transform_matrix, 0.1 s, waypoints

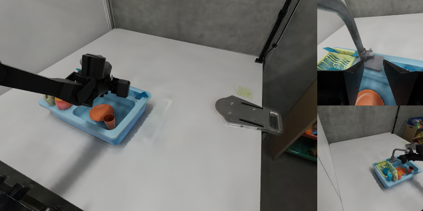R 625 34 164, 82 31 -48, 27 -95 -15, 37. Camera 206 -359 576, 65 28 -71, 40 -91 1
matrix: 0.500 0.272 0.822 0.625 0.005 -0.950 0.311 0.034 0.866 -0.151 -0.477 0.164; gripper: 0.037

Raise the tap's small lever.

matrix: 0.494 0.274 0.825 0.620 0.003 -0.950 0.314 0.030 0.869 -0.153 -0.470 0.163; gripper: 0.033
